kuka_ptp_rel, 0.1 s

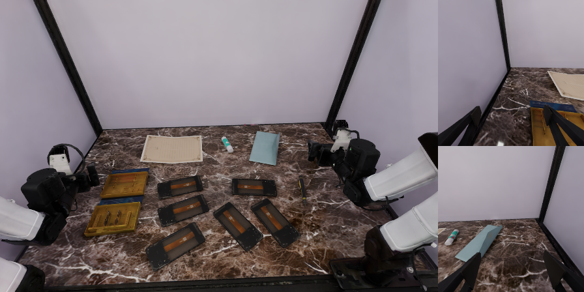R joints 5 80 11 62 4 2, 361 -408 157, 99 -7 -12, -7 -100 -3, 94. L joints -7 84 10 67 -19 3, 353 408 142, 97 20 -14, 18 -98 -9, 94. Camera -183 1 622, 77 -7 -63, -10 -99 -1

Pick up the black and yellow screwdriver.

R: PTP_REL {A1 0.97, A2 -4.62, A3 1.31, A4 -9.67, A5 0.26, A6 2.05}
L: PTP_REL {A1 -0.62, A2 -2.94, A3 1.28, A4 -5.73, A5 1.13, A6 2.39}
